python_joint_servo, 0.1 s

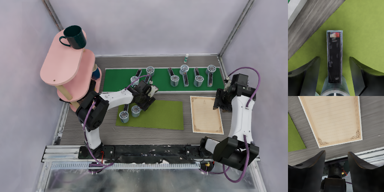R joints -22 67 66 -69 -2 -4, 197 -377 184, 32 -9 -94, -30 -96 0, 43. L joints -42 106 66 -22 2 4, 295 32 37, 31 -34 -88, -73 -68 0, 55. Camera -166 16 966, 49 2 -87, 0 -100 -2
right.servo_j([-0.378, 1.165, 1.143, -1.209, -0.030, -0.064])
right.gripper.move(0.043)
left.servo_j([-0.736, 1.855, 1.151, -0.379, 0.038, 0.076])
left.gripper.move(0.055)

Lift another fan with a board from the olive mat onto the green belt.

left.servo_j([-0.736, 1.856, 1.152, -0.379, 0.037, 0.077])
left.gripper.move(0.016)
